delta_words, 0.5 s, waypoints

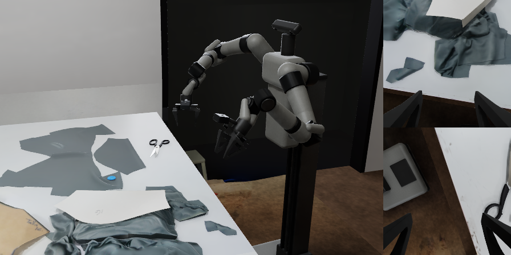R -26 693 1947, -2 97 -26, -100 -1 5, 78. L 104 605 1401, -60 75 -28, -42 0 91, 60. Base. Camera 806, 0 34 94, 100 0 0

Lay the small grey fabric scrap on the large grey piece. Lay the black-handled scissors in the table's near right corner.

R right 0 close 1 L right 0 close 1 B523494500
